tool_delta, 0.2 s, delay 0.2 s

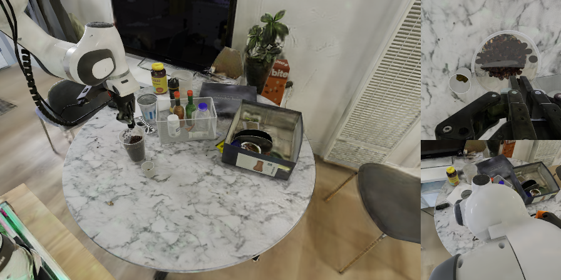R -274 562 650, 2 100 0, 5 -1 100, 8. Camera 735, 2 70 71, 100 -3 0

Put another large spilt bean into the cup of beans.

R490494509499502497492
